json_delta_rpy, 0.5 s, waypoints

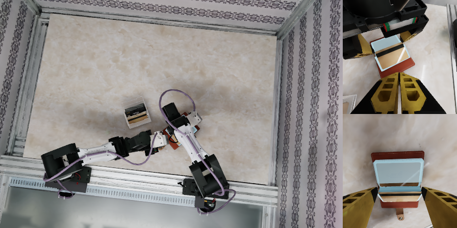R 243 -171 36, 10 -9 -99, -70 -71 -1, 84. L 183 -97 54, 26 -72 -64, -94 -34 0, 0. Camera 55 -150 1451, 18 2 -98, 11 -99 0

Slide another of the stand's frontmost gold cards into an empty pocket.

{"right": {"position": {"x": -2.2, "y": 2.0, "z": -1.9}, "rotation": {"roll": 1.0, "pitch": 1.5, "yaw": 0.5}, "grip": 0.84}, "left": {"position": {"x": -0.8, "y": 1.0, "z": -2.0}, "rotation": {"roll": 0.3, "pitch": 0.0, "yaw": 0.0}}}
